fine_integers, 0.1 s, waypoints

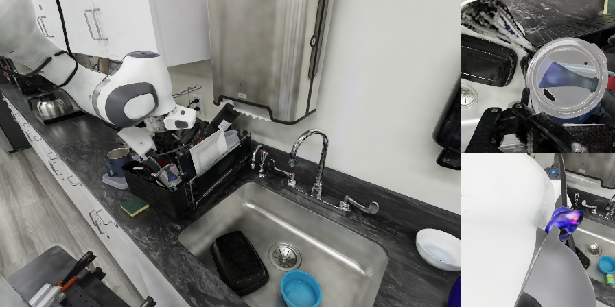R 468 -5 339, 13 5 -99, 27 96 8, 84. Camera 71 -458 740, 73 46 -51, 52 -85 -3
46815,-457,33941,4223,29873,1034,8435

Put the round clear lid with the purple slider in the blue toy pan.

47855,-2166,41941,4399,29808,993,4507
